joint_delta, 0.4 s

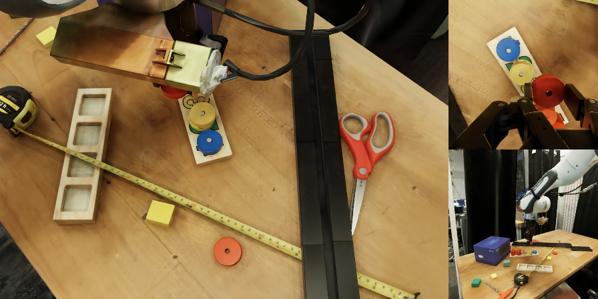R joints -5 20 -3 -111 4 132 -34, 623 -78 120, 3 2 -100, -39 92 1, 36. Camera 406 -336 568, 35 29 -89, 61 -79 -2

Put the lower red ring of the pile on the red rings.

R529589517641473432503464
